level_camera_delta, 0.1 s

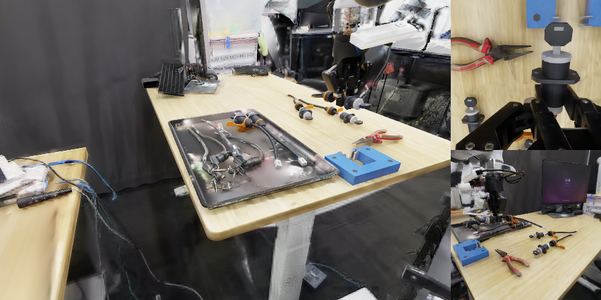R 308 211 641, 12 99 2, -94 12 -33, 27. Camera 346, -1 48 88, 100 3 0

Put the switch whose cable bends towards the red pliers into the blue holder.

R493497467503498505473
